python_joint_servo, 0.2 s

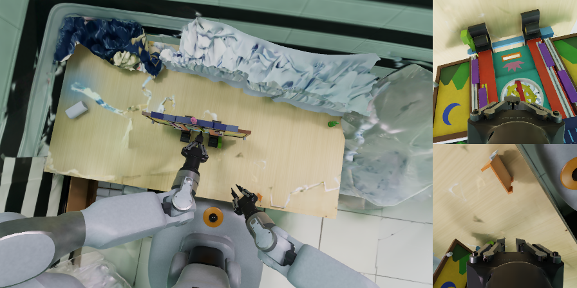R joints -113 -57 55 134 -66 7 -20, 371 -64 140, 38 36 -85, -78 62 -9, 19. L joints 124 67 -66 -121 48 20 53, 554 92 180, 80 -4 -59, 18 97 18, 0. Camera 473 15 987, 6 2 -100, 15 -99 -1
right.servo_j([-1.964, -1.001, 0.968, 2.345, -1.145, 0.126, -0.355])
right.gripper.move(0.019)
left.servo_j([2.167, 1.174, -1.150, -2.111, 0.838, 0.356, 0.930])
left.gripper.move(0.000)

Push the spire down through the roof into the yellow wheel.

right.gripper.move(0.020)
left.servo_j([2.176, 1.187, -1.166, -2.079, 0.823, 0.338, 0.920])
